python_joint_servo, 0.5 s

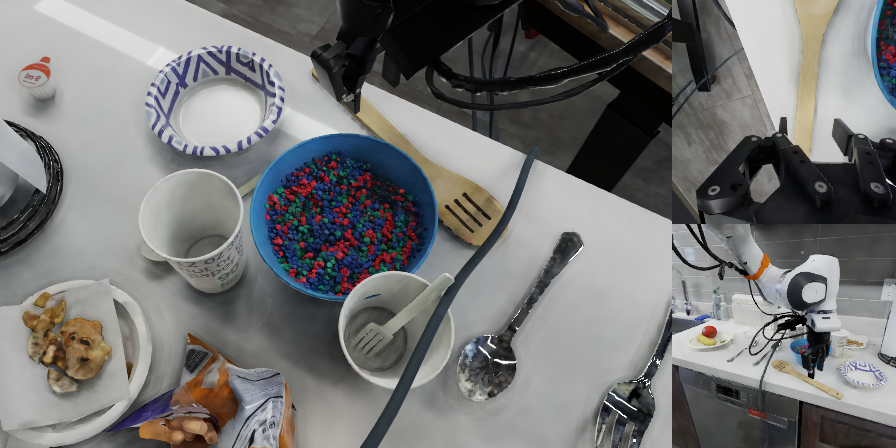R joints -15 14 -2 -121 0 136 75, 549 -169 53, 0 -1 -100, 100 -3 0, 53. Camera 853 121 559, -30 -34 -89, -75 66 -1
arm.servo_j([-0.266, 0.238, -0.030, -2.114, 0.000, 2.373, 1.301])
arm.gripper.move(0.053)

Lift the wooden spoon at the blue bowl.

arm.servo_j([-0.267, 0.266, -0.028, -2.114, 0.012, 2.402, 1.309])
